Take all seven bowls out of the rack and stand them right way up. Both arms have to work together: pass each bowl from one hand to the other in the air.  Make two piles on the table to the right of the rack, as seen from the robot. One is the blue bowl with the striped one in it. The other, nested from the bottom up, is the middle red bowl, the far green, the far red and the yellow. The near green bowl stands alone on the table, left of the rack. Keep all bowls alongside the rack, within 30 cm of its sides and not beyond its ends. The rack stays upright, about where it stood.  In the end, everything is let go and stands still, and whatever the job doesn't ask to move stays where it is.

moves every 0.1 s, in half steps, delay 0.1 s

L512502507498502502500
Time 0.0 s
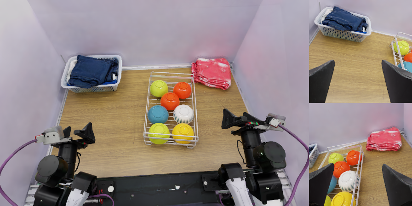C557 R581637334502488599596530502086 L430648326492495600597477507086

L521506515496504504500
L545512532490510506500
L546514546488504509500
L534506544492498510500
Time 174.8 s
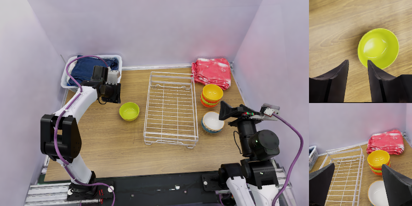C557 R580637343501487599596529502084 L454686383526582551595486473047

L470374447494502498500
L478412451492502498500
L484436457492502498500
L492456466
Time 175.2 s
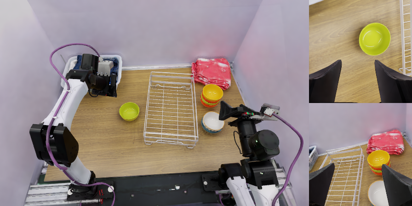C557 R580637343501487599596529502084 L450670379526582550595486474060

L495464476
L497468484
L496468490
L496466494506502496500
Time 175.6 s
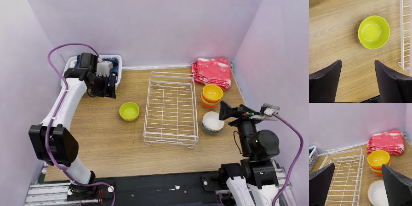C557 R580637343501487599596529502084 L449669376526585547595485474060

L496466496508502496500
L496468496508500498500
L498474496506500498500
L500484498
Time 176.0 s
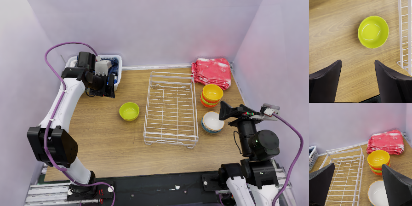C557 R580637343501487599596529502084 L449665375527583549595485473060

hold
L500508500
L500510500
L500510500
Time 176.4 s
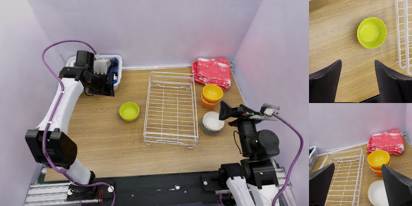C557 R580637343501487599596529502084 L449664375528582550595485473060

L500510500
L500508500
L500508500
L500508500
L500508500
L500508500
L500508500
L500508500
L500508500
L500508500
L500508500
L500506500
L500506502
L500504502
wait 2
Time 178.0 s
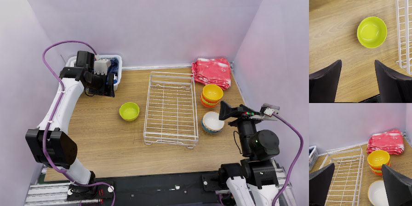C557 R580637343501487599596529502084 L449665375528583549595484473060

hold
hold
hold
hold
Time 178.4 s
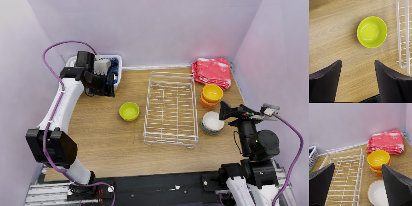C557 R580637343501487599596529502084 L449665375528583549595484473060

hold
hold
hold
hold
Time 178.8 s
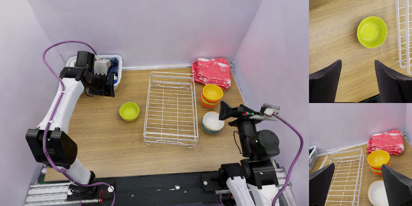C557 R580637343501487599596529502084 L449665375528583549595484473060

hold
hold
hold
hold
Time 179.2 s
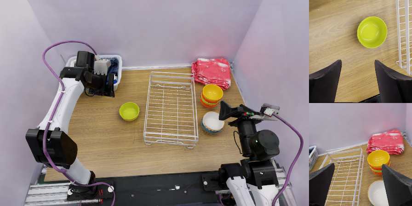C557 R580637343501487599596529502084 L449665375528583549595484473060

done
